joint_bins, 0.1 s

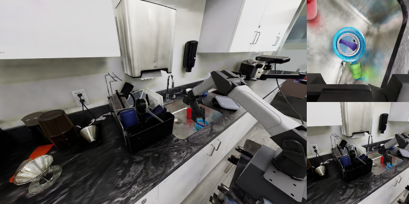R joints -14 158 113 -55 31 47, 386 -160 121, -26 -46 -85, -79 -40 46, 52. Camera 84 463 620, 75 -47 -47, -53 -84 -1

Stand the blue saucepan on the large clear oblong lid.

130 132 131 128 132 126 182
